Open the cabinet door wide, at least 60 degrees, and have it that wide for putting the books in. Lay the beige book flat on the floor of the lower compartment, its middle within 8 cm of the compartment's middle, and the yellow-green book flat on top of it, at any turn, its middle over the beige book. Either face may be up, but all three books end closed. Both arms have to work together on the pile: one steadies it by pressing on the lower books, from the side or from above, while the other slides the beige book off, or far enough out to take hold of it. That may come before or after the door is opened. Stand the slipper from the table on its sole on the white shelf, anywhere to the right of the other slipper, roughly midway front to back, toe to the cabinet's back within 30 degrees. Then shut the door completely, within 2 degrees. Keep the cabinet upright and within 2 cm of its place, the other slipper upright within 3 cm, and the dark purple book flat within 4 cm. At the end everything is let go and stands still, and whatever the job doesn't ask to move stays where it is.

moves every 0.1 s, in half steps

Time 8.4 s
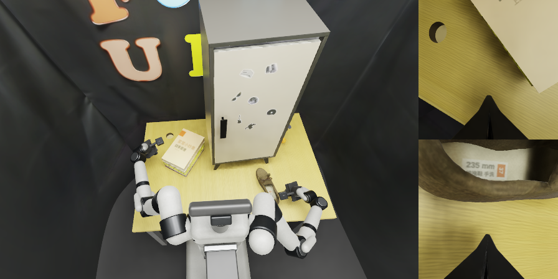C556 R601829377463587532476457587000e582761291 L406804437530586541544526414000e422750331

R472536507
R465542510
R470532508
R460516500
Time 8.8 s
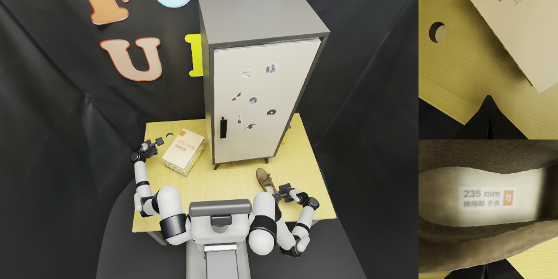C556 R594836378462587532477457587000e579764292 L406804437530586541544526414000e422750331

R456504498
R436504495
R433512480
R427512478494498502500
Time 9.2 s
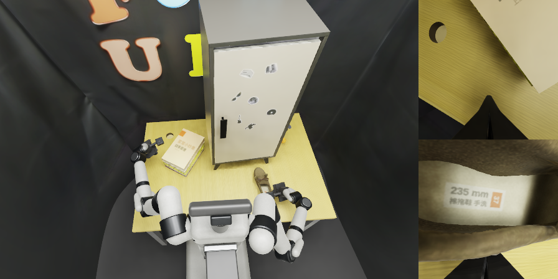C556 R584835380464586535478456587000e572767287 L406804437530586541543526414000e422750331

R429510478494498502500
R431510480
R431510480
R469482472
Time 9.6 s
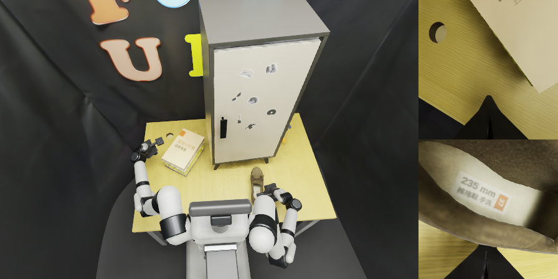C556 R572834378463586534477456587000e566769282 L406804437530586541543526414000e422750331

R514450465
R546432464
R542434464
R538438462
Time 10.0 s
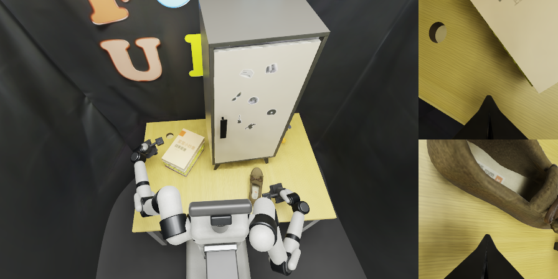C556 R579821373463586534479456587000e567767277 L406804437530586541543526414000e422750331

R540436462e509486476
R509458490505488510500e518492505
R479480521513480523500
R466494534515476529500
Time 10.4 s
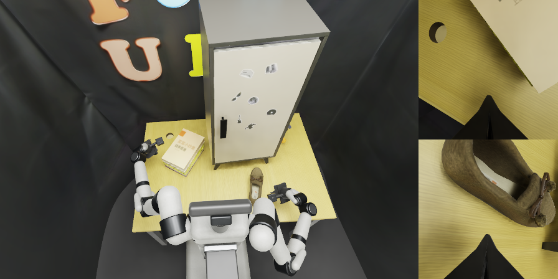C556 R579814372451580534477450584000e572765278 L406804437530586541543526414000e422750331

R472478543519476525500
R464476540517476527500
R462478534515478529500
R460472532510478531500
